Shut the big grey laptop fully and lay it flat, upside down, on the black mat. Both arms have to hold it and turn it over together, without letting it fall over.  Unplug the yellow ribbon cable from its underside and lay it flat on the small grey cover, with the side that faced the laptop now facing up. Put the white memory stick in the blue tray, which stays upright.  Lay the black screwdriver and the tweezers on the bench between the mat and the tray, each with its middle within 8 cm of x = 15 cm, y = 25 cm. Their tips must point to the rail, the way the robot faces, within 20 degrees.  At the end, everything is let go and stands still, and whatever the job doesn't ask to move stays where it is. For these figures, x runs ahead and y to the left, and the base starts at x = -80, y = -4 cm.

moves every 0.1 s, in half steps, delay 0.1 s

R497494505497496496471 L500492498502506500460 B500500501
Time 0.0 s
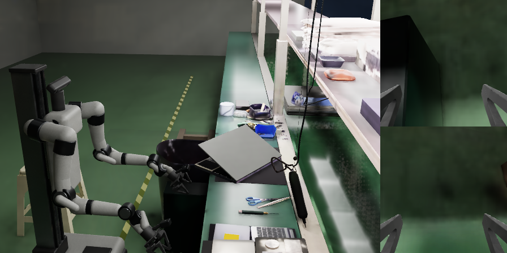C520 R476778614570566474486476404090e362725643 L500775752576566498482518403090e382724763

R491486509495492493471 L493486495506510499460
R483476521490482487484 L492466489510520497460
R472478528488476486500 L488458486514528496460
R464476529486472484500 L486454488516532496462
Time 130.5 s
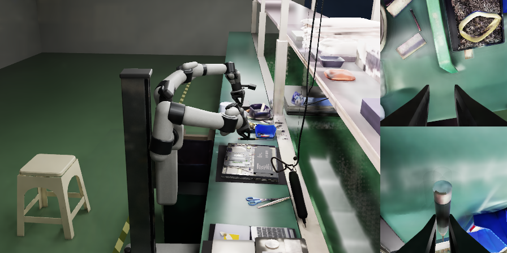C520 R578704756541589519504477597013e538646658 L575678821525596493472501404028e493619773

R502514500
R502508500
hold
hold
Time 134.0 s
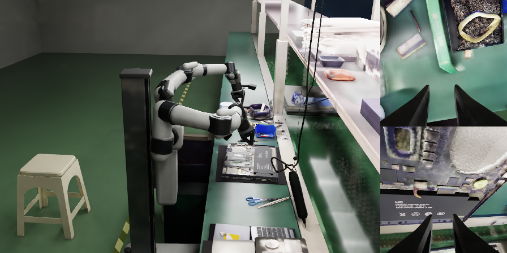C520 R575691707541590516492486599023e526632614 L576678821525596493471501404028e493619773

R487498436494492500500
R492496420494496498500
R499496446
R495496450496496498500
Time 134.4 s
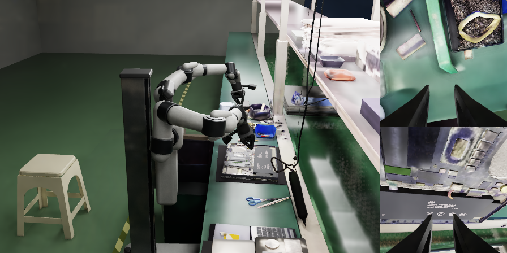C520 R573692695540590514490489599023e519630606 L576678821525596493471501404028e493619773

R489496440496492498500
R492496420494494498500
R497498444
R493498448496496500500
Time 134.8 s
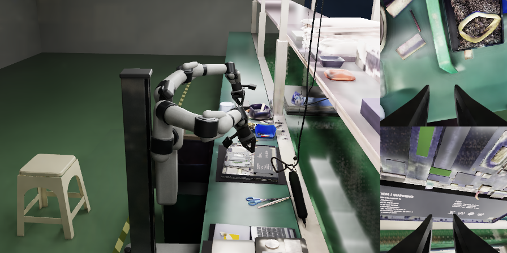C520 R573691684540590514486491599023e512628599 L576678821525596493471501404028e493619773

R487498440496492500500
R490496420494496498500
R495496446
R491496452496496498500
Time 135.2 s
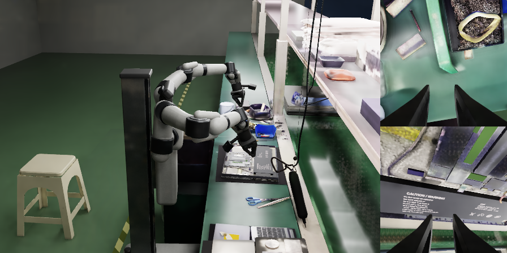C520 R571691672540591513483493598023e504627594 L576678821525596493471501404028e493619773

R487498440496492498500
R490496420494494498500
R493496446
R491498452496496500500
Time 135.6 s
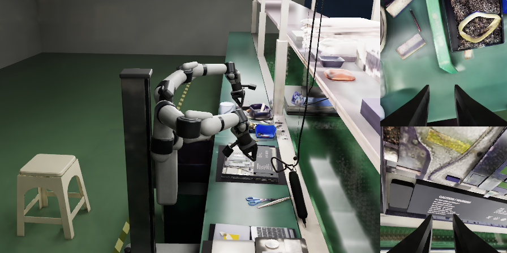C520 R570691661540591512479496598023e496625591 L575678821525596493471501404028e493619773

R489498442496494500500
R492496422494496498500
R495496448
R491500450496496500500
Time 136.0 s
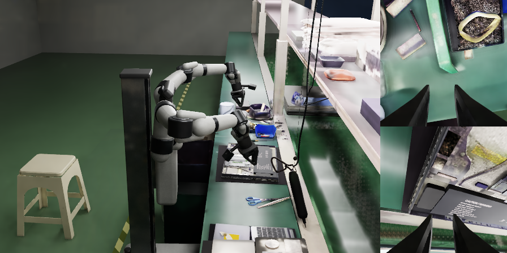C520 R569691651541591511475499597023e490625589 L575678821525596493471501404028e493619773

R489498440496494500500
R490498420494496500500
R493498448
R493500450496498500500
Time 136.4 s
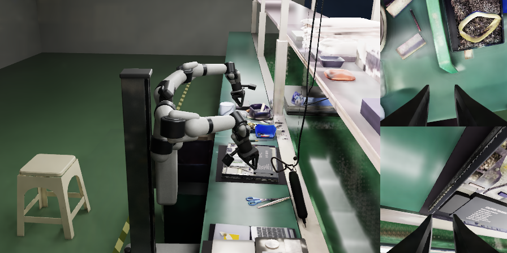C520 R567691639541591510471502596023e482624587 L575678821525596493471501404028e493619773

R491500436496494500500
R488500420494496498500
R491500448
R491500450496498500500
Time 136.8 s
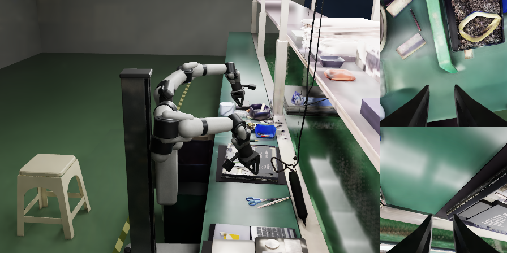C520 R566691626542591509469505595023e477624586 L575678821525596493471501404028e493619773

R491500438496494500500
R488500418494496500500
R489500448
R493500448496500500500
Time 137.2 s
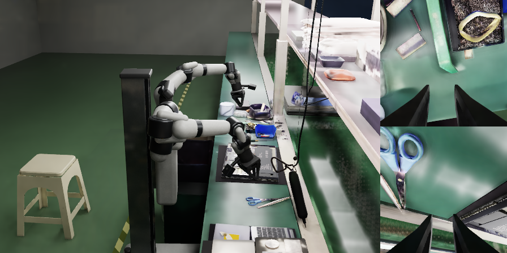C520 R565691616542591508464508593023e472623586 L575678821525596493472501404028e493619773

R491500438496496500500
R491500420494496500500
R495498444
R495498458498500498500
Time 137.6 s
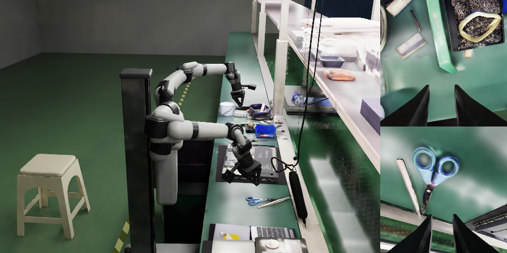C520 R564692604541591507461510591023e469623586 L575678821525596493472501404028e493619773

R495498460498498498500
R493500452
R495500460498500500500
R495500470
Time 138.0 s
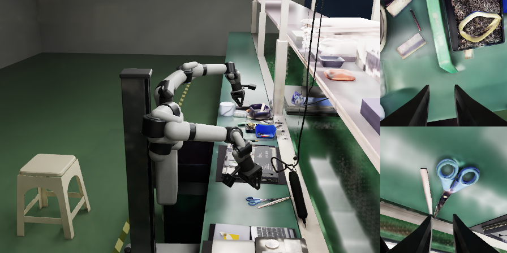C520 R563692598541591508459511590023e468623586 L575678821525596493472501404028e493619773

R496500474498500500500
R498500482
R500502486
R502506488
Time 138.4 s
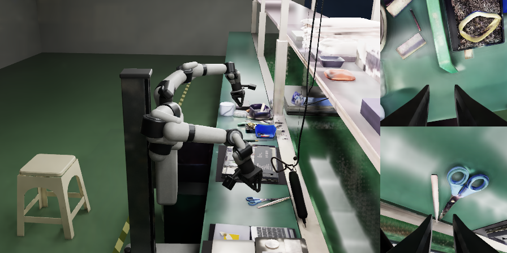C520 R563692595541591508458511590023e467623586 L575678821525596493472501404028e493619773

R504510486498500498500
R504512488
R500508492
R498504496
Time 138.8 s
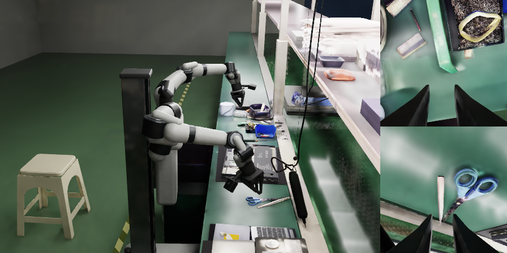C520 R564693593542590507458513590023e468623586 L575678821525596493472501404028e493619773

hold
R498502496
R498502496
R498502496
hold
R510514502
R522526506
R530536509
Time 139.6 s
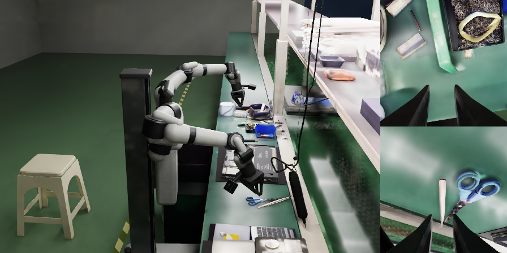C520 R565696592541591507459512590023e470624586 L575678821525596493472501404028e493619773

R530536511
R524530508
R516518504
R512516502
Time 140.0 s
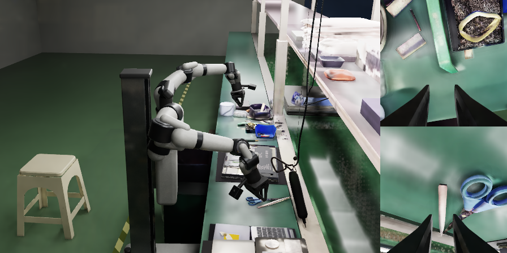C520 R569702594541591507458512590023e475627584 L575678821525596493472501404028e493619773

R512516502
R510518504
R510516504
R508512502
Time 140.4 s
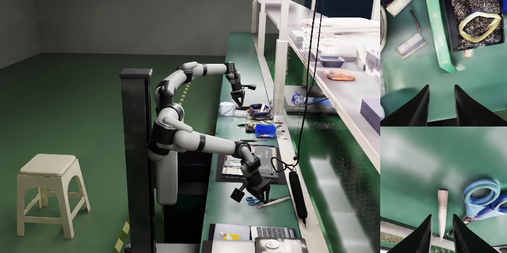C520 R571705594541591507458512590023e477628584 L575678821525596493472501404028e493619773

R508512500
R508512500
R508512500
R506508502
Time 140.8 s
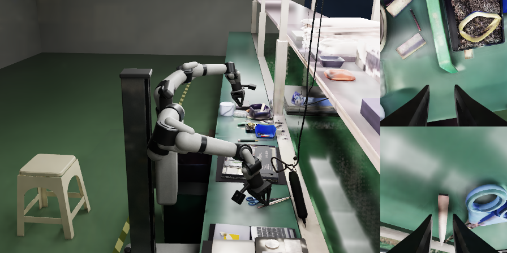C520 R572707594541591507458512590023e478629584 L575678821525596493472501404028e493619773

R504504500
R504502500
R504502500
R504502500
R504502500
R504502500
R504502500
R504500500
hold
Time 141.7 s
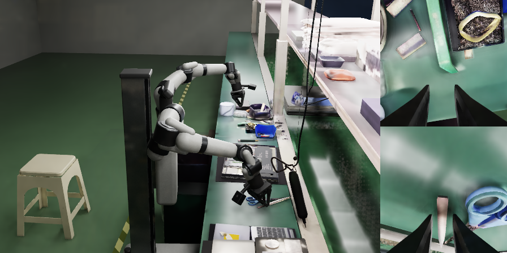C520 R572707594542591507458512590023e479629584 L575678821525596493471501404028e493619773

hold
hold
hold
R500502502500502500483
R500502502500502500483
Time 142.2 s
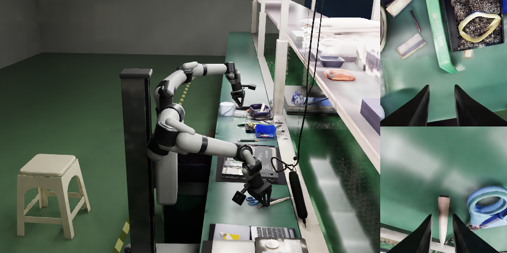C520 R573707594542591506459513590011e479629583 L575678821525596493471501404028e493619773

R498500502500500502495
hold
R496484502
R494468502
